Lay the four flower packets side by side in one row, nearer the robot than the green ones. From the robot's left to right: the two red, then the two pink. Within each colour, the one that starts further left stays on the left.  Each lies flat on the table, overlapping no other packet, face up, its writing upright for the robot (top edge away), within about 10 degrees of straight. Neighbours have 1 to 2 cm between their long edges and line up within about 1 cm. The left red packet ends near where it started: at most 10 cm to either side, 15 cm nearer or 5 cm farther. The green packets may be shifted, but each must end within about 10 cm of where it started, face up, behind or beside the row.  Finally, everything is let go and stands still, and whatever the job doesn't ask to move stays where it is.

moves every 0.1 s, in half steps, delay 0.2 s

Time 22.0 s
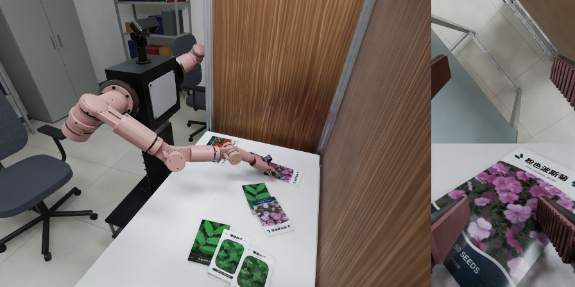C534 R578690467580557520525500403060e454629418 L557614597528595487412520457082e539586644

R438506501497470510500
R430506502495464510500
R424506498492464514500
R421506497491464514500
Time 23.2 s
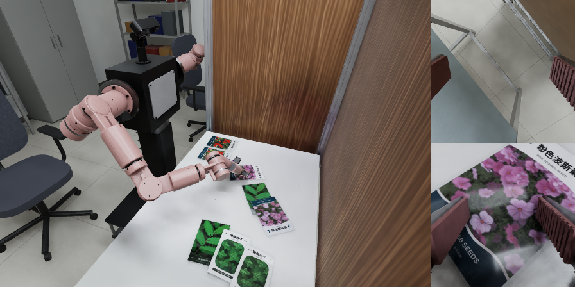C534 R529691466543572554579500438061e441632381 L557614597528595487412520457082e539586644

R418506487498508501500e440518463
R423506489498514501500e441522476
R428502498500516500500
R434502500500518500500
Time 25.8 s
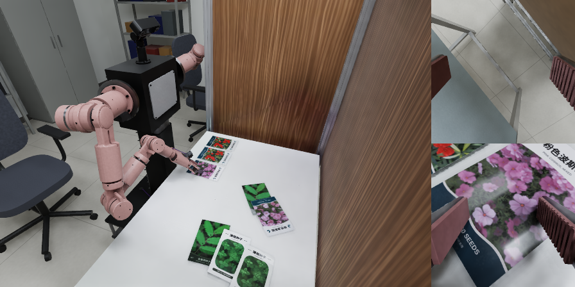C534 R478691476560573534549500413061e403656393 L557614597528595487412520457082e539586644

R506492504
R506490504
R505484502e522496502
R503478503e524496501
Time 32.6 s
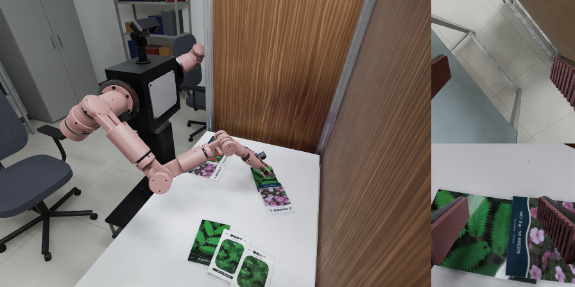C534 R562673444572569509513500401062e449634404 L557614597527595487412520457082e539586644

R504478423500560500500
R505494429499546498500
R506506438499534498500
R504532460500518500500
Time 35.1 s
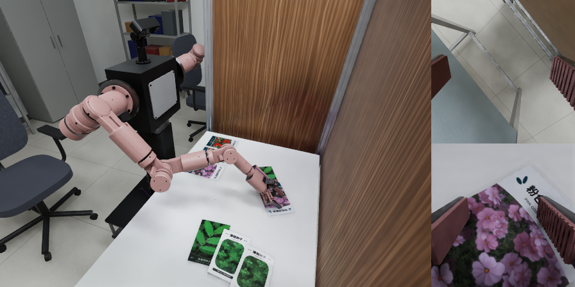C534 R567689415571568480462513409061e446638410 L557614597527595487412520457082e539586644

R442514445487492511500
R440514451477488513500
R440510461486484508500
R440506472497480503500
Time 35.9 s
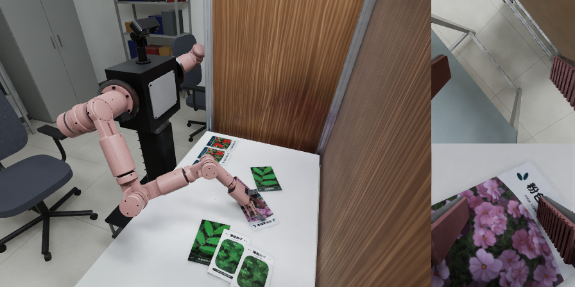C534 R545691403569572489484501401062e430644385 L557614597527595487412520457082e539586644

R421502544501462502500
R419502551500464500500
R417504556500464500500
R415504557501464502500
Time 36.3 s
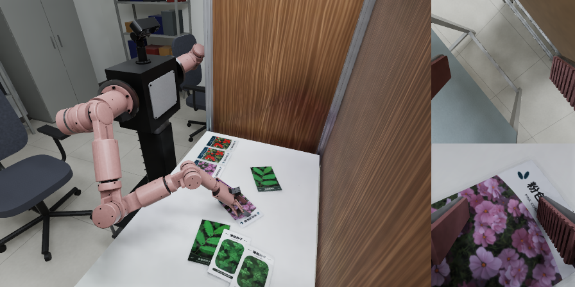C534 R526691412569572510514500401062e415642371 L557614597527595487412520457082e539586644

R414504555499466503500
R416504554498466501500
R414504555500468500500
R413504553501468502500e461482477
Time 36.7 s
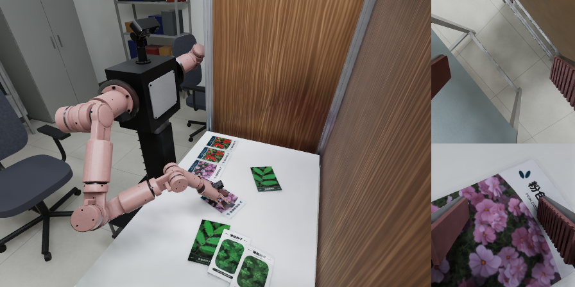C534 R509691425563572528540500408062e405638362 L557614597527595487412520457082e539586644

R415504553499470503500e467484481
R417502552501472502500
R426502546500474500500
R434504539500478500500
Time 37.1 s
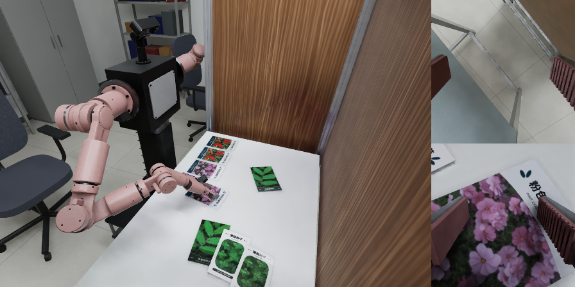C534 R491691437555572542560500420062e399634357 L557614597527595487412520457082e539586644

R447502534501482502500
R458502525499486503500
R474500515500490500500
R482500509500494500500
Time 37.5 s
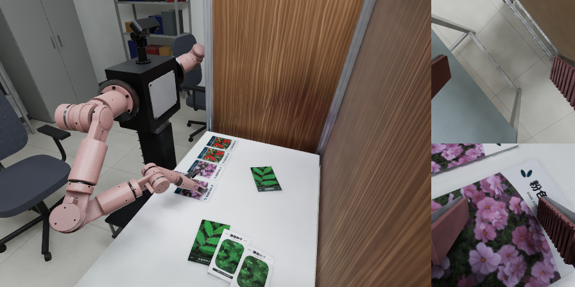C534 R481691444549572548570500428062e396631354 L557614597527595487412520457082e539586644

R491502504
hold
hold
hold
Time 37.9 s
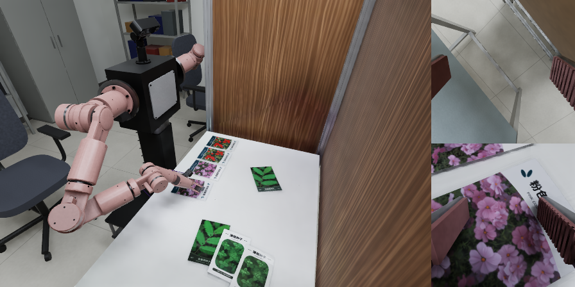C534 R477691445547573550573500431062e396630354 L557614597527595487412520457082e539586644

R503502501500504500500
R506502504500506500500
R511502506500508500500
R514500509500512500500
R512500508500510500500
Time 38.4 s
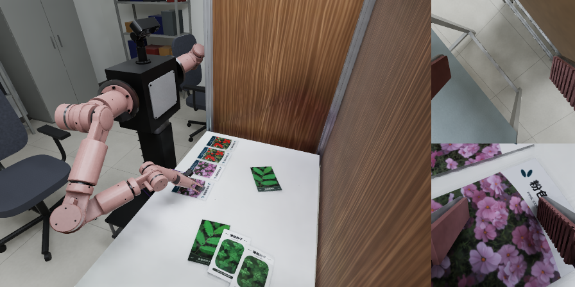C534 R479691446549573548570500428062e396633356 L557614597527595487412520457082e539586644

R507500508500508500500
R507498506
R504494505
R505492502
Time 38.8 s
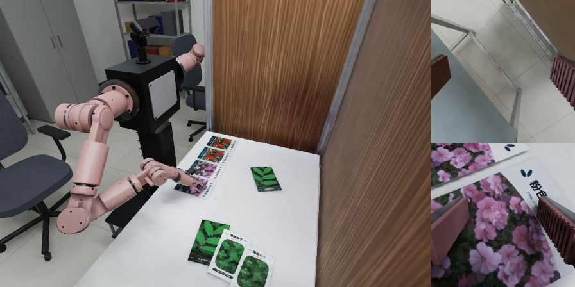C534 R481691448552573545565500424062e396637360 L557614597527595487412520457082e539586644

R507490502
R505484502
R503478501
R503460492499502503500
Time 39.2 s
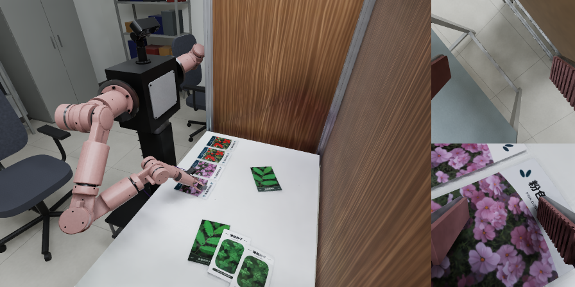C534 R481690447552574544565500424062e398637360 L557614597527595487412520457082e539586644

R504444483497506508500
R511420457490514513506
R518404435486520518506
R524406424486520518511
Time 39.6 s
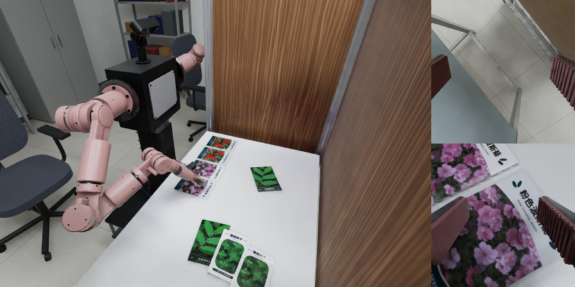C534 R481681444549578540561502421062e406634359 L557614597527595487412520457082e539586644

R526416419485520517508
R522446425488516513513
R519468434492512512509
R510488453493510509506
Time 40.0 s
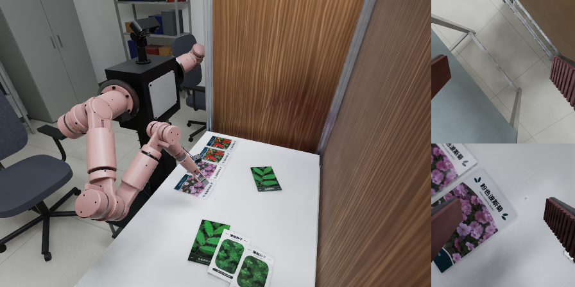C534 R486663426541588523547501412074e426620356 L557614597527595487412520457082e539586644

R509496473497506503500
R502500488e497490493
R500500494
hold
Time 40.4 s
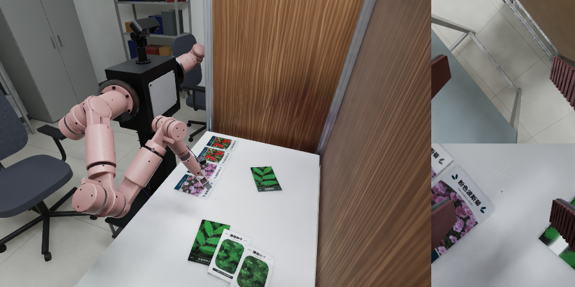C534 R487662419538591519543501410080e428616354 L557614597527595487412520457082e539586644

hold
hold
hold
hold
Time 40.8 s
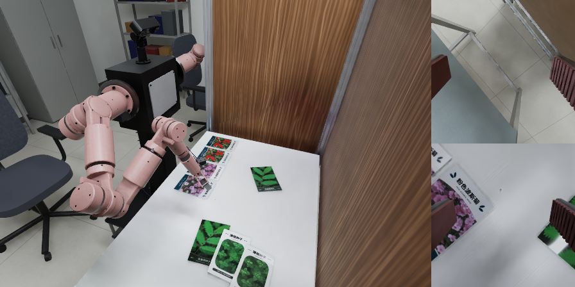C534 R487662419538591519543500410080e428615353 L557614597527595487412520457082e539586644

hold
hold
hold
hold
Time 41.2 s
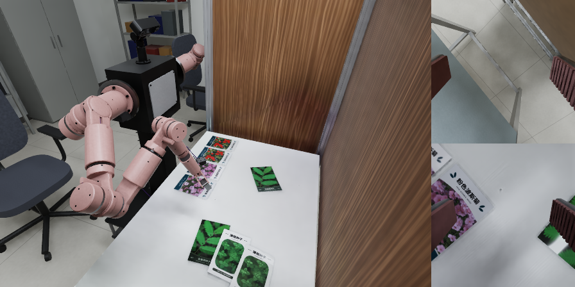C534 R487662419538591519543501410080e428615353 L557614597527595487412520457082e539586644

hold
hold
hold
hold
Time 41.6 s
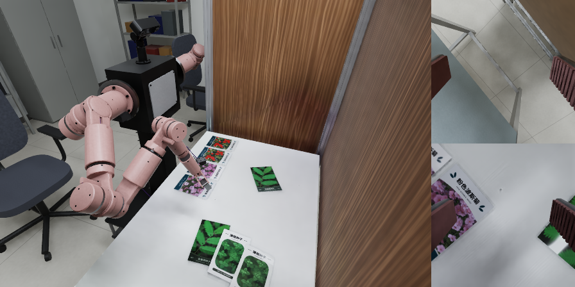C534 R487662419538591519543501410080e428615353 L557614597527595487412520457082e539586644

done
